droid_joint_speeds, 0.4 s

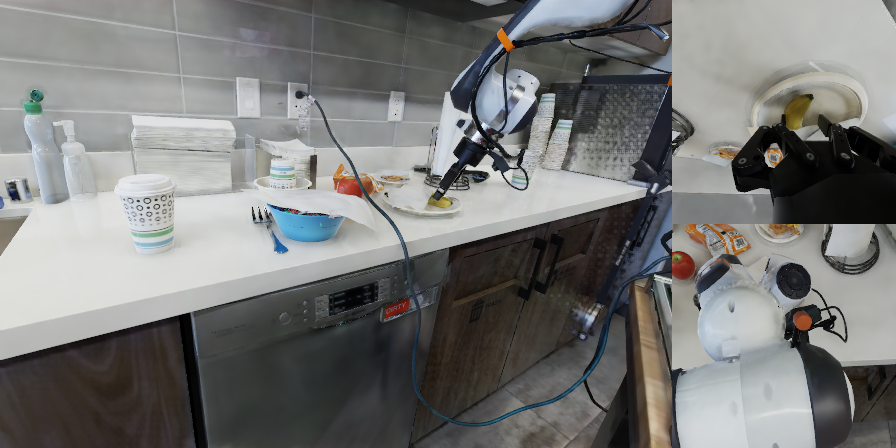R joints -8 19 -6 -131 59 166 -81, 572 -165 40, 41 9 -91, -19 98 1, 59. Camera 236 720 273, 58 -73 -36, -76 -64 7

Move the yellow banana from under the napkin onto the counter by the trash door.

[-0.04, 0.15, -0.02, 0.26, -0.23, -0.31, -0.25, 0.33]
